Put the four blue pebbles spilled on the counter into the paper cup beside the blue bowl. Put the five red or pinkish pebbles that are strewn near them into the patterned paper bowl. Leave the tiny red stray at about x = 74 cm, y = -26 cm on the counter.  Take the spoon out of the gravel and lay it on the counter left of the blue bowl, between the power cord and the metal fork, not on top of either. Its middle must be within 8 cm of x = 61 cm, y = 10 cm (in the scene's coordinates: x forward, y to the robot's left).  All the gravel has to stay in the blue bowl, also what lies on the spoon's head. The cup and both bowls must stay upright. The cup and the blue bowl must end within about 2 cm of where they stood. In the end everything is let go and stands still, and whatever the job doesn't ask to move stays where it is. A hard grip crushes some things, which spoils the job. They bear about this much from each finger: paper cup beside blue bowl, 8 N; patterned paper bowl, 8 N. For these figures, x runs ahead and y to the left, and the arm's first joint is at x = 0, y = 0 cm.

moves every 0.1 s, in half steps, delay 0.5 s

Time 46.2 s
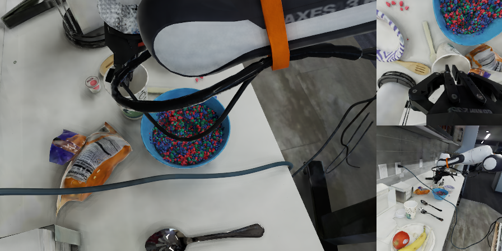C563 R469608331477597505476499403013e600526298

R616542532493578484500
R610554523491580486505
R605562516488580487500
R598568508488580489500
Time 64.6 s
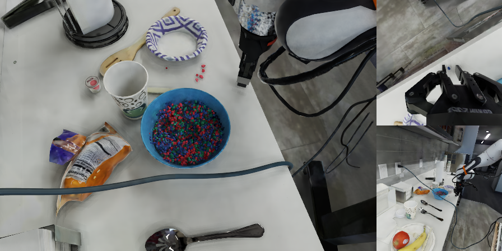C563 R533632348501600500469500405029e621505299

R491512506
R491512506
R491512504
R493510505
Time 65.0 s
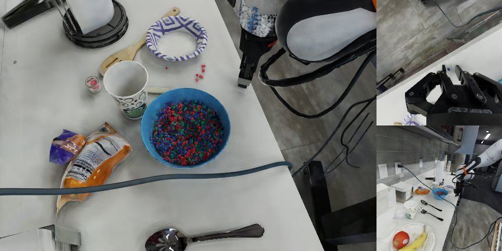C563 R534633348501600500469500405029e621505299

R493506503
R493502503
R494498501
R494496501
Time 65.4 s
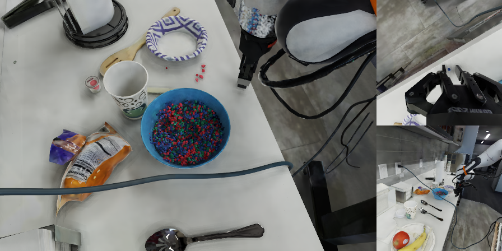C563 R533634348501600500469500405029e621505299

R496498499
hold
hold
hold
